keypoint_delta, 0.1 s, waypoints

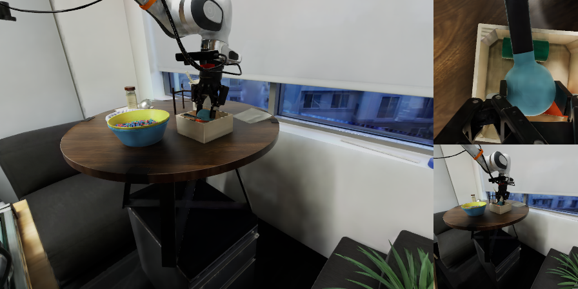R -40 202 666, -15 95 -27, -77 6 63, 56. Camera 262, -1 42 91, 100 2 0

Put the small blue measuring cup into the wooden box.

R495502499472502527533498478
